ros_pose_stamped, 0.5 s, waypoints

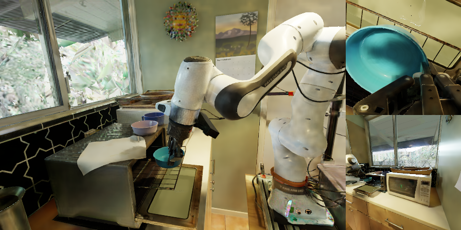R 416 272 208, 30 -9 -95, -45 86 -23, 4. Camera 214 749 498, 35 -91 -24, -93 -35 -5
pose: {position: {x: 0.4160, y: 0.2722, z: 0.2085}, orientation: {x: -0.249, y: 0.955, z: -0.083, w: 0.137}}
gripper: {position: 0.0036}

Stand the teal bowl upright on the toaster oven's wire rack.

pose: {position: {x: 0.4277, y: 0.2651, z: 0.1965}, orientation: {x: -0.267, y: 0.951, z: -0.080, w: 0.134}}
gripper: {position: 0.0004}
